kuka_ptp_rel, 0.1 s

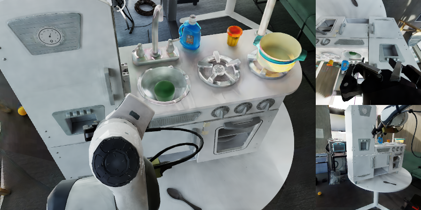R joints -30 -25 21 -135 7 156 1, 582 -91 545, 66 -18 -73, 26 97 0, 89. Camera 151 -1 1200, 54 -25 -81, -44 -90 -1

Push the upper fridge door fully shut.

PTP_REL {A1 -0.01, A2 -0.05, A3 0.00, A4 -0.05, A5 0.04, A6 0.03, A7 -0.04}
